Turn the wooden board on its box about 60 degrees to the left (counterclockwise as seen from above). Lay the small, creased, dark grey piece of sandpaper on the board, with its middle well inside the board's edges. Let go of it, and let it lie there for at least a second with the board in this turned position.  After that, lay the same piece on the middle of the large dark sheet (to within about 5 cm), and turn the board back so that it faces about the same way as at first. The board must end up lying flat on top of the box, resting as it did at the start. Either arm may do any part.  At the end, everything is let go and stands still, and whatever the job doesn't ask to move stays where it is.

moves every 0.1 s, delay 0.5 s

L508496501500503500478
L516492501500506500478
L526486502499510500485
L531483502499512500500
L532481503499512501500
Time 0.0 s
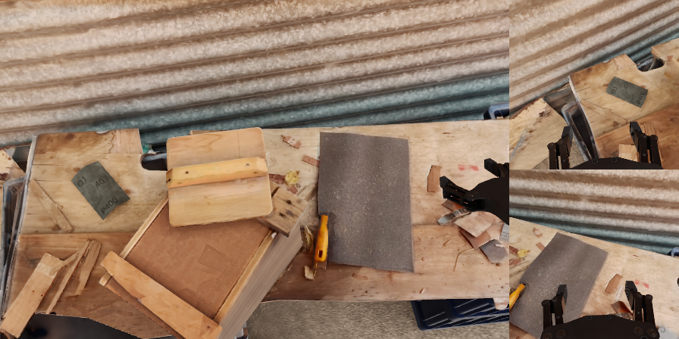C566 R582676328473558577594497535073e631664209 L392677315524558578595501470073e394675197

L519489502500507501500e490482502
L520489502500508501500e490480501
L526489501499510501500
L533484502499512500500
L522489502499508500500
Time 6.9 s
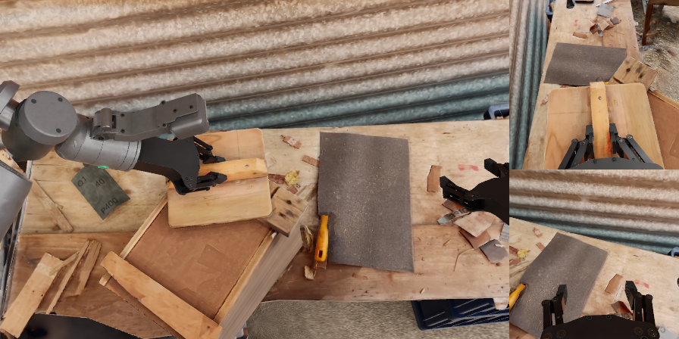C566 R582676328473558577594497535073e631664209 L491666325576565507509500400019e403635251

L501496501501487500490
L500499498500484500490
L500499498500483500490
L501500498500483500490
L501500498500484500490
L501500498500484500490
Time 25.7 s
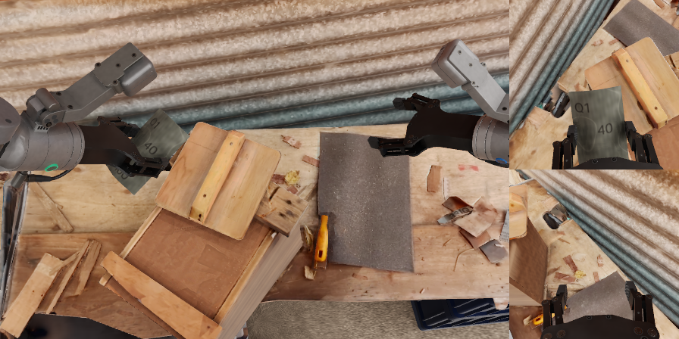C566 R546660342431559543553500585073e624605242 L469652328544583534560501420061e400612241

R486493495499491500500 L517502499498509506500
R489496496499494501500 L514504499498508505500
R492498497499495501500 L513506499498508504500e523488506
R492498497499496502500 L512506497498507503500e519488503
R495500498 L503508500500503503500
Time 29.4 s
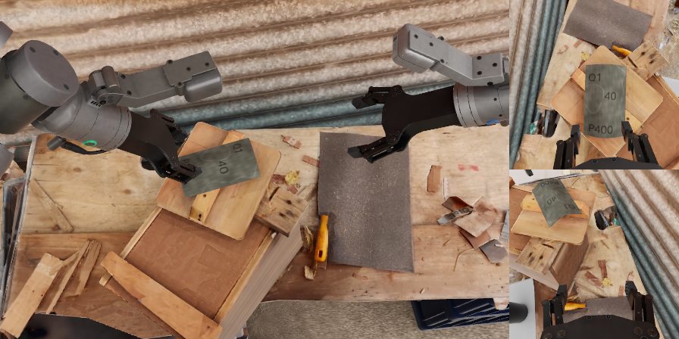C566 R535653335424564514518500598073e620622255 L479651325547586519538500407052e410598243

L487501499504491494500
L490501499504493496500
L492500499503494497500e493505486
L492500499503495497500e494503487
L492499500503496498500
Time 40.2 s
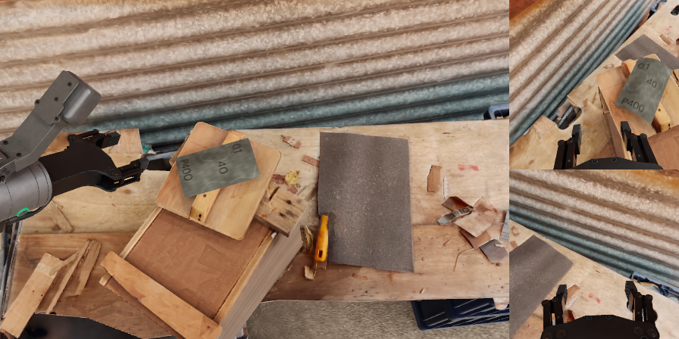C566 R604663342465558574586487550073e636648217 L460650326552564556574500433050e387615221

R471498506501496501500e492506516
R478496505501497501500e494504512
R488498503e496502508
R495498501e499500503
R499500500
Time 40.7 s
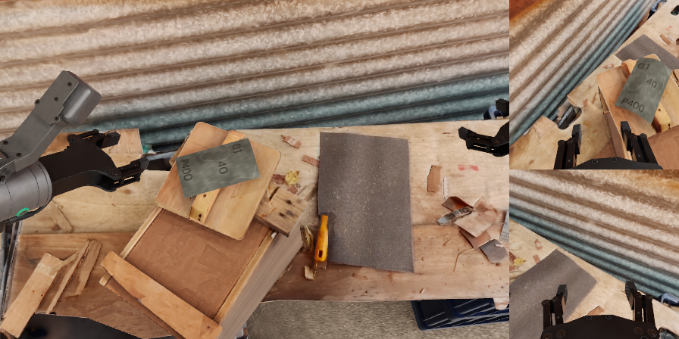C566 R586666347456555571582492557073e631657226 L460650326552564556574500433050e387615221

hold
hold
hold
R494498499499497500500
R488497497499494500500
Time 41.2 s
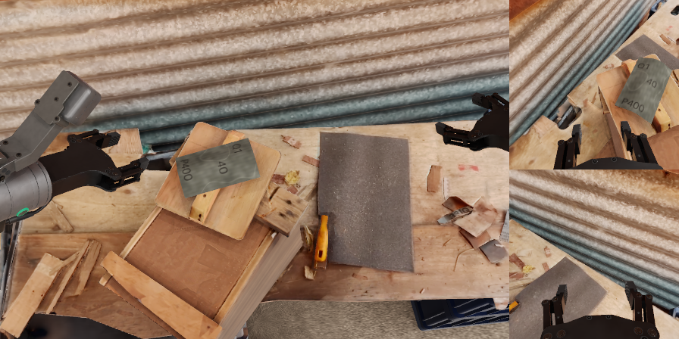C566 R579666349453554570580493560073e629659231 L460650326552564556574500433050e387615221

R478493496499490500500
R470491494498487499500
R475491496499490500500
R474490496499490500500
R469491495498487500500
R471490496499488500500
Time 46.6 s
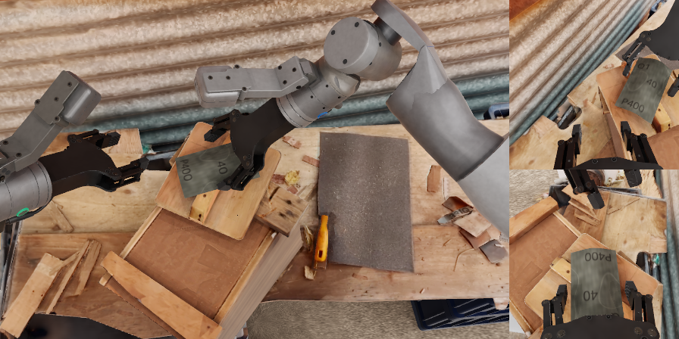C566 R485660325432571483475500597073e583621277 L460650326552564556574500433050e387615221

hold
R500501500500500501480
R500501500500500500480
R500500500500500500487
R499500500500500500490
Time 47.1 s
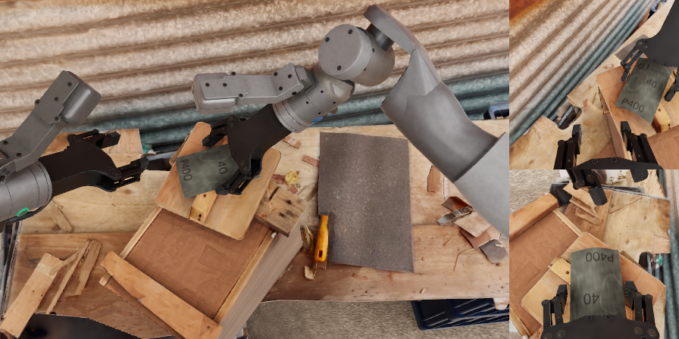C566 R485662325432571482474500597073e583620277 L460650326552564556574500433050e387615221

R500500500500500500490
R500500500500500500490
hold
hold
hold
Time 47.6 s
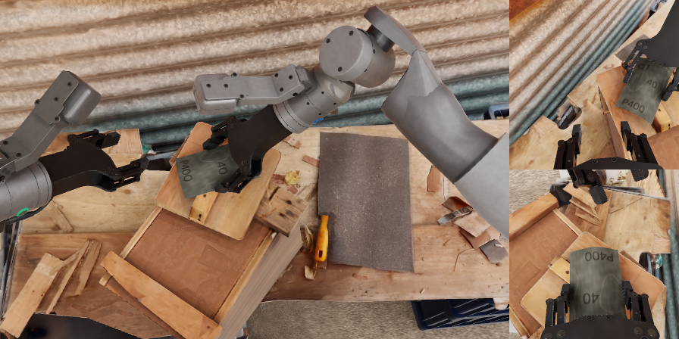C566 R485663324432571482474500597064e583620277 L460650326552564556574500433050e387615221

hold
R500492500
R500484500
R512479504500503500490
R525479506500506500490
R526483506501505501490
R526491506501505501490
R531498507500507500490e527492488
R537501508500509500490e530492486
R538502508501508499490
R537501507500508500490
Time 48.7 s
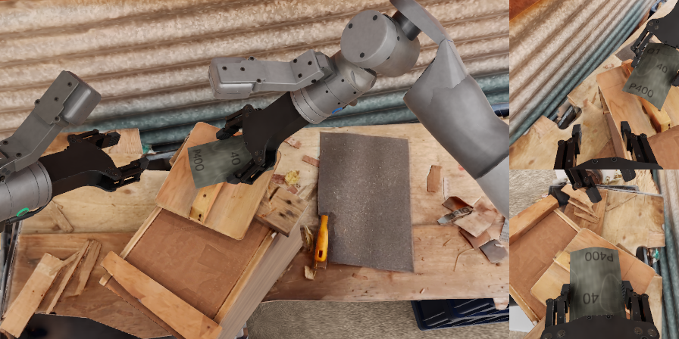C566 R492655326431571485480501598064e589617274 L460650326552564556574500433050e387615221

R536501508500508500490
R536503508500508500490
R536505508501508500490
R537506508501508500490
R535510508500508500490
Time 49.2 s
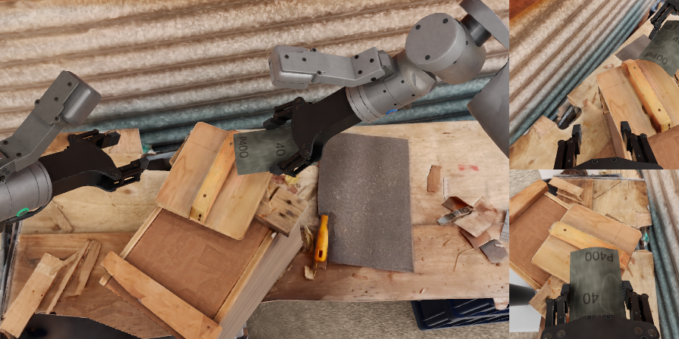C566 R509656329429571495493501600064e602616268 L460650326552564556574500433050e387615221

R534514508500508500490
R533518506500508499490
R529523505500507499490
R526527505499506500490
R524529504499506500490
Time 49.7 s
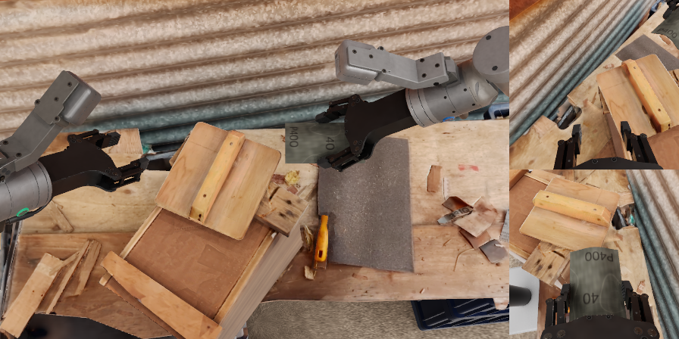C566 R527658333429570505507500600064e613618261 L460650326552564556574500433050e387615221

R521532504500506500490 L505501498500499500500
R516534502500505500490 L509501496500497500500
R514537501499504500490 L512502495500497500500
R511537500499503500490 L520503491500494501500
R509538500499503500490 L528504488500491501500
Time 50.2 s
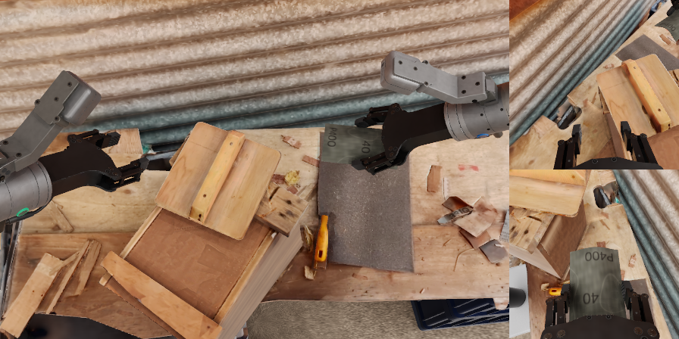C566 R540668336430571513518500598064e620622255 L460650326552564556574500433050e387615221

R508538500499503500490 L533504485501491501500
R507538499499503500490 L532504486501491501500
R508538500500503500490 L533504486500491501500
R508538500500503500490 L533504486500491501500
R508539500499504500490 L525503489501494501500
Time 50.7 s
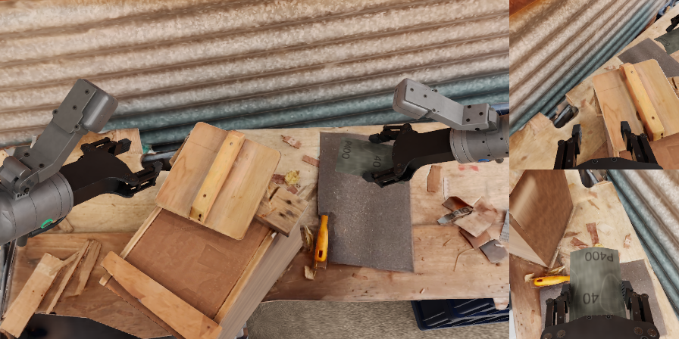C566 R547684337432571519526500596064e623627252 L466651324546565561580499440050e388614222

R507537500499503500490 L517502492501497501500
R505533499499502500490 L511501495500497500500
R503521500 L507500497e503502508
R502517500 L503500499e500506505
R502516501500501500490
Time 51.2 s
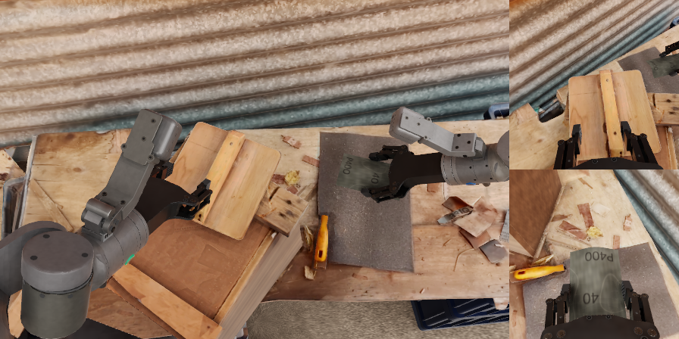C566 R551702338433571523532499595064e624633251 L481653317534565568590499456050e392608228

R502515499e500509499
R500512499e500509499
R500510500
R500509500
R500507500
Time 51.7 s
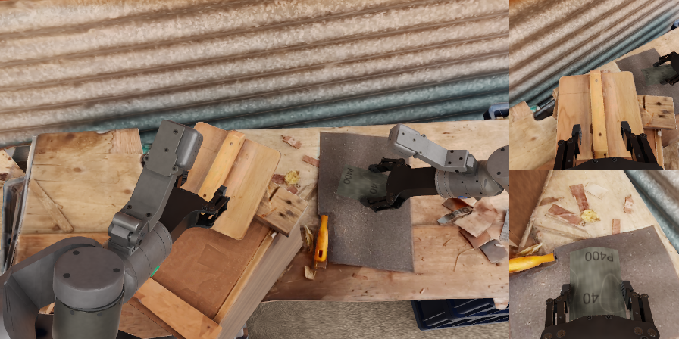C566 R553716338434571524535500594064e623637252 L485654315532564569591499459050e395607231

R500506500 Le499506503
R500506500 Le499507503
R500507500
R500508500
R500506500
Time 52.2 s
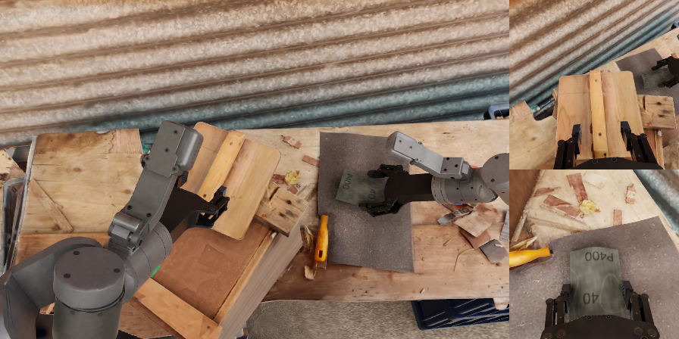C566 R553720338434571524535501594064e622640253 L485654315532564569591500459050e395607231

R500503500
hold
hold
hold
R500500500500500500514 L502504505
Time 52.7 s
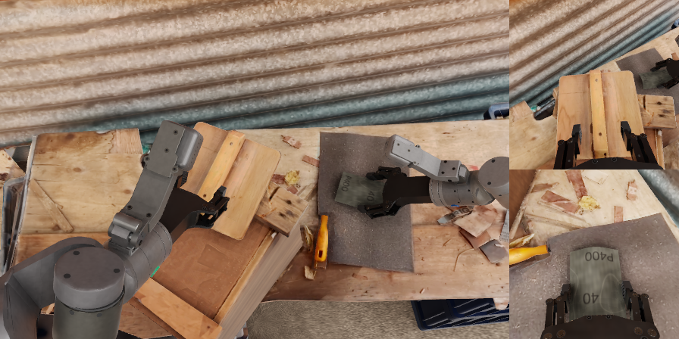C566 R553723338434571524535501594064e621641253 L485654315532564569591500459050e394608232

R500500500500500500510 L504509510500500499500
R502493499500500500508 L508517518499501497500
R505487498 L510523523498502497500
R511475497 L507521518498501498500
R515468496 L505515511e503513513
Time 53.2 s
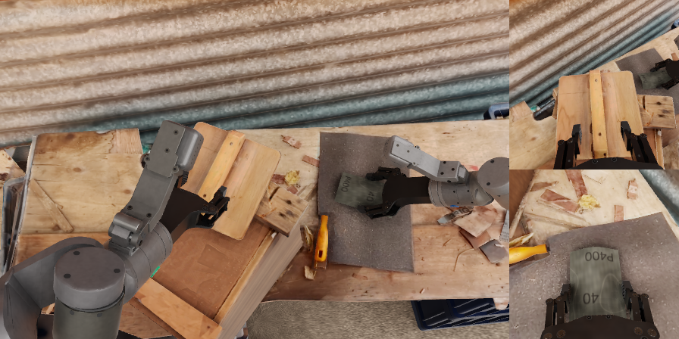C566 R553723338434571524535500594065e622641253 L485654316532564570591500459050e395609233

R514469498 L504510507499500499500e501513509
R514474497 L504508505
R513479496 L503506503
R513482497 L503505502
R510485498 L502504502
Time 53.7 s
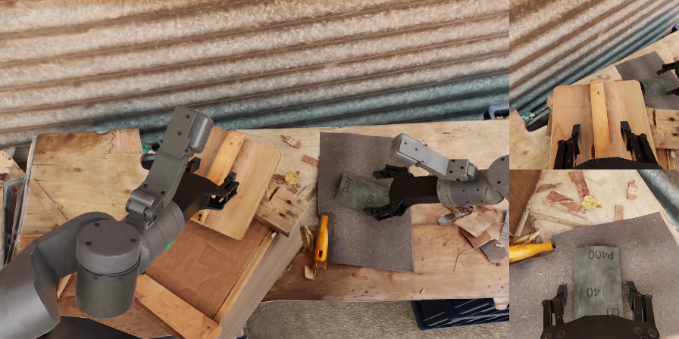C566 R556718336434571524535501594072e624639251 L488661324535564569590497457050e397611238

R509488498 L502504501
R507490498 L502503501
R506492499 L501502500500501499460e499507502
R504492499 L501501500500501499460e498508501
R504493499 L501500500499500499471
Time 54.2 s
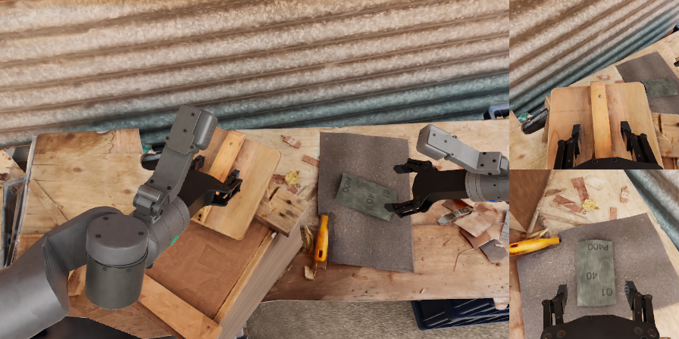C566 R563708334434571524535501594072e628635245 L489665326535564568590496457050e398614241

R504493499 L501500500499500500490
R504493499 L501500500500500500491
R503494499 L500500500500500500491
R502496500 L500500500500500500491
R501497500
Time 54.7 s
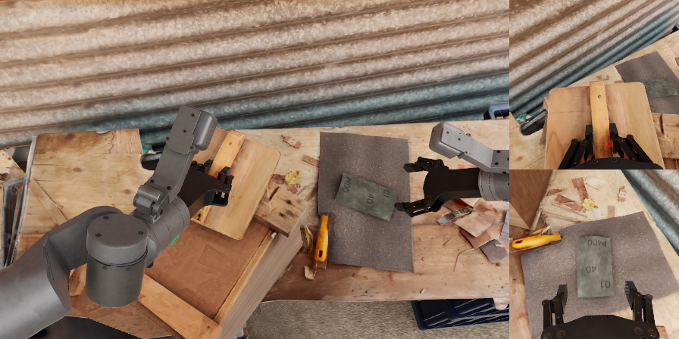C566 R566704333434571524535501594072e629634243 L490665326536564568590495457019e398616241

R500497501
R500498501
R500498500
R500498500
hold
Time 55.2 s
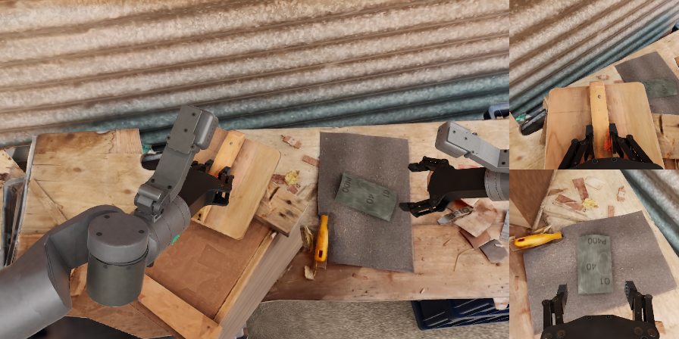C566 R567703333434571524535501594072e630633242 L490665326536564568590495457019e398616242

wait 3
L500497500500502500490
L501493500500504500490
L501494500500511500490
L501495500501516501490
L498498501501517501490
L500499501501518500490
L499500501500519500490
L499500501500518500490e499509502
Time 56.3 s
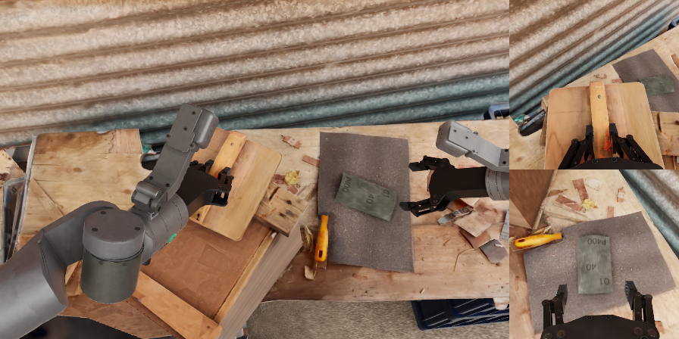C566 R567702333434571524535500594072e630633242 L491664326542565564586496449019e397617241

L499500501500518500490e501508504
L500500500500519500490
L501499501501519500490
L501500501501518500490
L500500501501518500490
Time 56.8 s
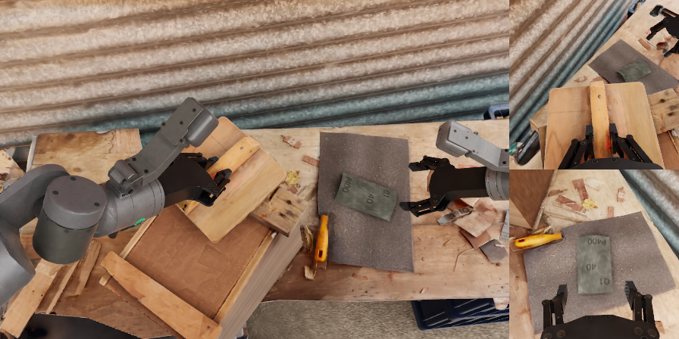C566 R567702333434571524535500594072e630633242 L491664325558564550566498425019e395619239

L500499501501519501490
L500499501501518501490
L501500501501517500490e514503517
L500503502500511500490e509505512
L501505502500505500490
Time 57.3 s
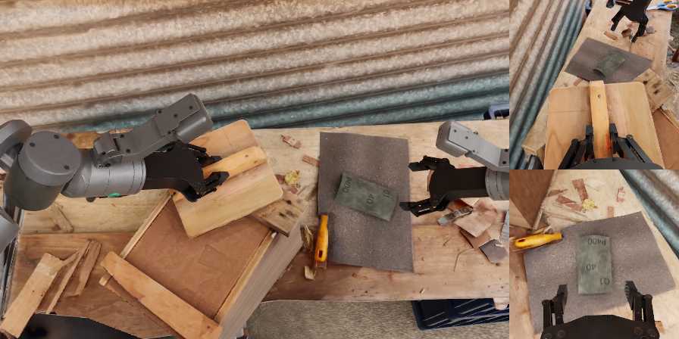C566 R567702333434571524535500594072e630633242 L491664325572564525533499406019e398620243

L501503500
hold
hold
hold
L501500499500501500527
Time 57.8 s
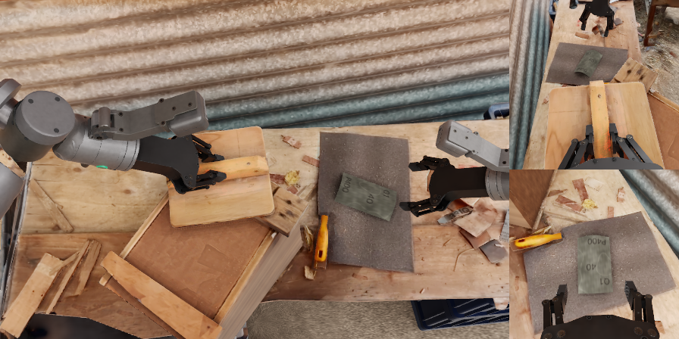C566 R567702333434571524535500594072e630633242 L491665325576565508511500401019e403620249

L501500499500501500527
L500500500500500500521
L500500500500500500505
hold
hold
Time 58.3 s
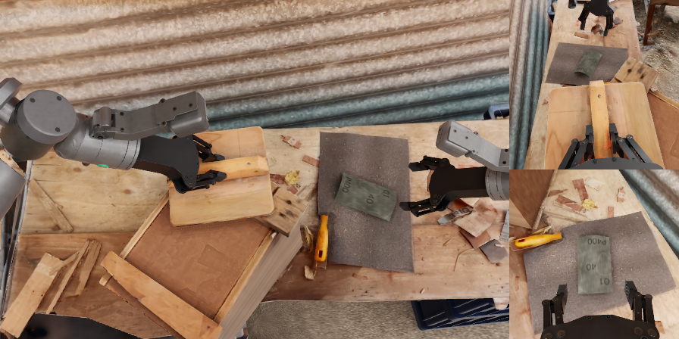C566 R567702333434571524535500594072e630633242 L491665325576565508510500400024e403620249

hold
L496493500
L492486499
L479473499500498500500
L469464498500497500500
L467469499501496500528
L473480499501496500528
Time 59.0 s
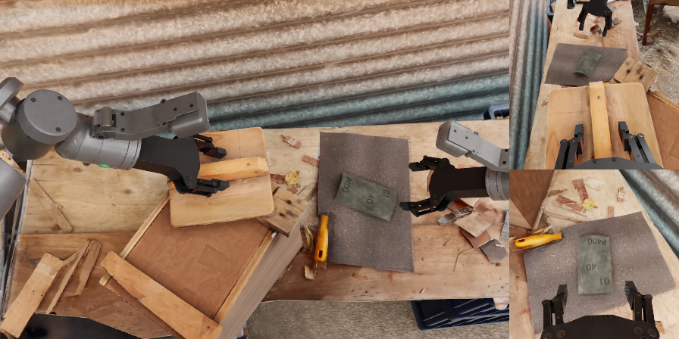C566 R567702333434571524535500594072e630633242 L491665324576565507509500400045e402619248

L479489498500497500519
L484492498500498500500
L486493498500498500500
L489494499
L491496499500498500500
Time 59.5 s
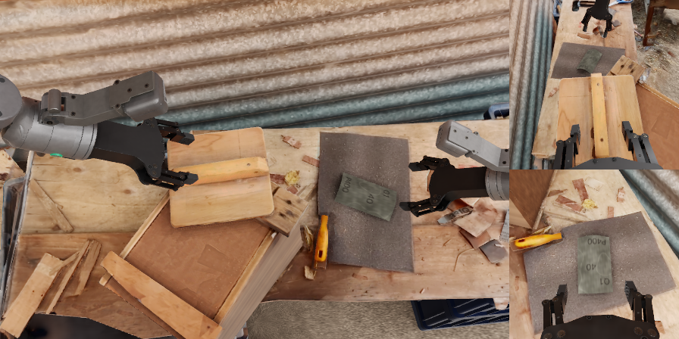C566 R567702333434571524535500594072e630633242 L480653324576565510513500401061e400616244

L493497500
L493497500
L494497499
L493497499500499500500
L494497500
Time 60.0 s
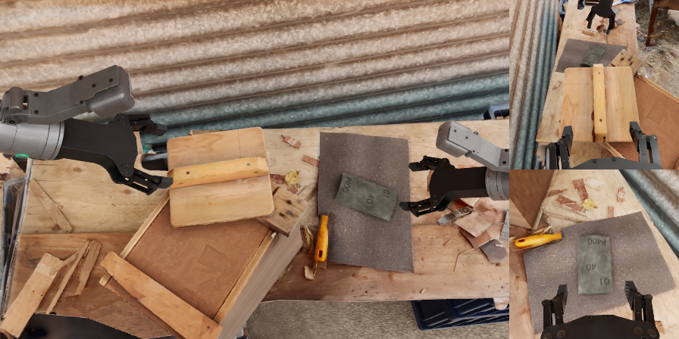C566 R567702333434571524535500594072e630633242 L473649323575565512516500401072e397615240

L496497500e499493495
L498499500e500493496
hold
hold
hold
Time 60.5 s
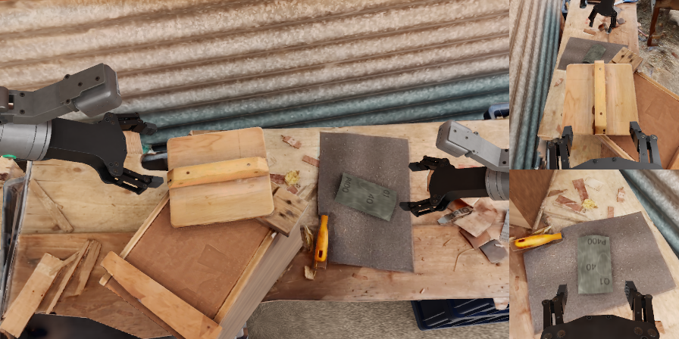C566 R567702333434571524535500594072e630633242 L470648323575565513517500402072e396615239

hold
hold
hold
hold
hold
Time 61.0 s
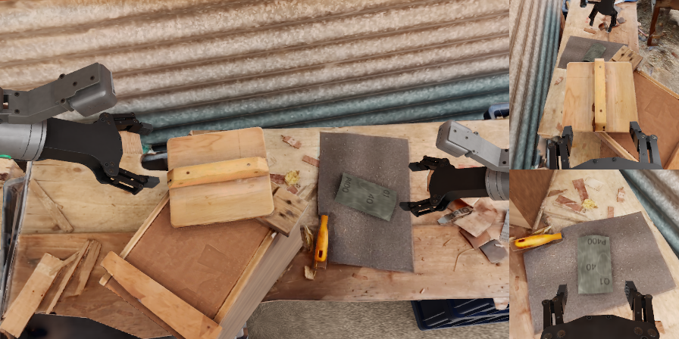C566 R567702333434571524535500594072e630633242 L469648323575565513518500402072e396613238

hold
hold
hold
hold
hold
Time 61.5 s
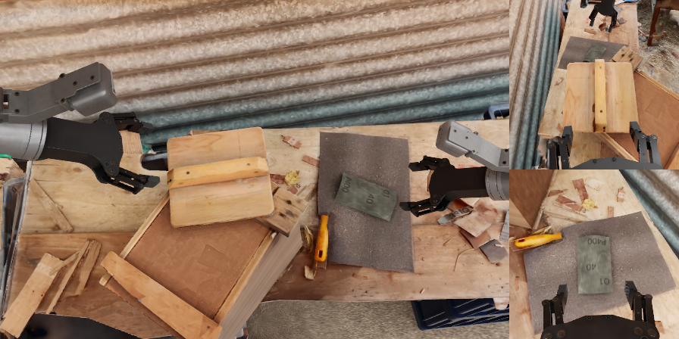C566 R567702333434571524535500594072e630633242 L469648323575565513518500402072e396613238

hold
hold
hold
hold
hold
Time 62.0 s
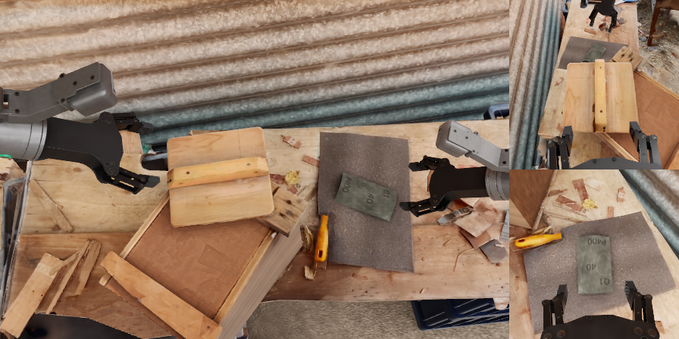C566 R567702333434571524535500594072e630633242 L469648323575565513518500402072e396613238

done
